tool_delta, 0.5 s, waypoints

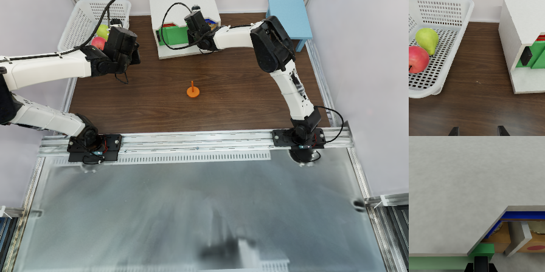R -35 663 797, -15 50 85, 98 0 18, 10. L -296 575 600, -15 51 85, 99 2 16, 30. Camera 746, 0 92 39, 100 0 0

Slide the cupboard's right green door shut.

R496570498499498499495 L500500500500500500501
